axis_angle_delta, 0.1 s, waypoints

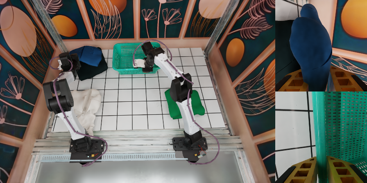R 491 -53 103, 29 23 -93, 95 -1 30, 13. L 560 419 153, 91 9 -41, 40 5 91, 16. Camera -165 5 946, 49 0 -87, -2 -100 -1

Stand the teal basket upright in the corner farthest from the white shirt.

right position: -0.1 -0.3 -2.1; rotation: -0.63 0.75 -0.17 2.8; gripper: 0.0
left position: -3.6 -0.1 -4.4; rotation: -0.02 0.99 -0.13 7.6; gripper: 0.0
